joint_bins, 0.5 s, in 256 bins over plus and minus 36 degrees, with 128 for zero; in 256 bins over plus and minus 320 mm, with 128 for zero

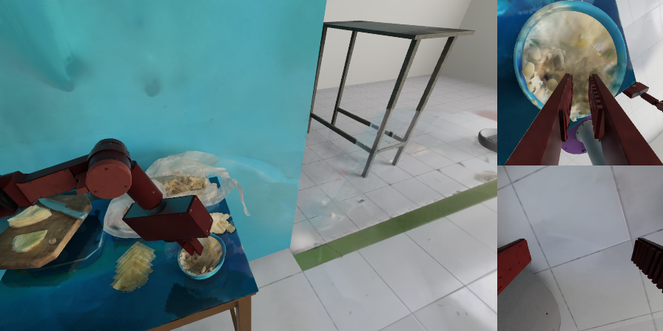R joints 117 -77 -88 -77 18 51 -7, 374 -379 -426, 23 3 -97, 1 -100 -3, 92. L joints -35 66 -6 -88 -91 75 -53, 670 131 81, 6 -32 -94, -19 -93 31, 13. Base. Camera 322 1 567, 82 0 -57, 0 -100 -1

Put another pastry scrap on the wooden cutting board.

128 128 128 128 128 128 128 255 130 128 128 129 128 126 133 39 128 128 128
